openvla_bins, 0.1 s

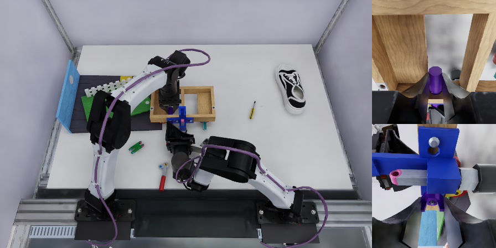R -54 11 1002, -2 -88 48, 8 48 88, 31. L -59 -58 1030, 1 28 96, 100 -2 0, 18. Camera 955, -2 -48 -88

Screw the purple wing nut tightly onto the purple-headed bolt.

127 128 126 128 125 127 59 129 128 128 128 129 129 8
